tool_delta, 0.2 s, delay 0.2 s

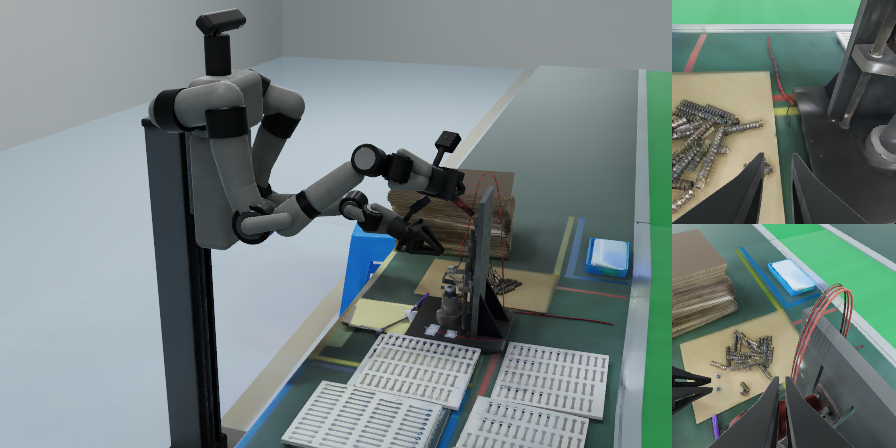R 275 528 1668, 68 40 61, 67 -2 -74, 4. L 256 742 1838, 83 36 -43, -46 0 -89, 17. Base. Camera 868, 0 34 94, 100 0 0

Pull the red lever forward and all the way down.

R450475509501499502501 L500500500500500500501
